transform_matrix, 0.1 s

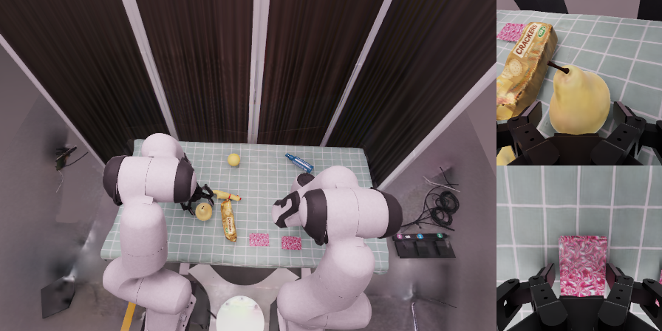R 392 -208 13, 0 0 -100, -100 -8 0, 61. L 365 194 32, -49 -48 -72, -47 85 -24, 85. Camera -94 -30 1222, 51 3 -86, 10 -99 2
right matrix: 0.083 -0.997 -0.001 0.392 -0.997 -0.083 -0.005 -0.208 0.004 0.001 -1.000 0.013; gripper: 0.061
left matrix: -0.731 -0.475 -0.489 0.365 -0.225 0.845 -0.485 0.194 0.644 -0.245 -0.725 0.032; gripper: 0.085

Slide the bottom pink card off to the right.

right matrix: 0.084 -0.996 -0.007 0.389 -0.996 -0.084 -0.005 -0.208 0.005 0.007 -1.000 0.013; gripper: 0.052
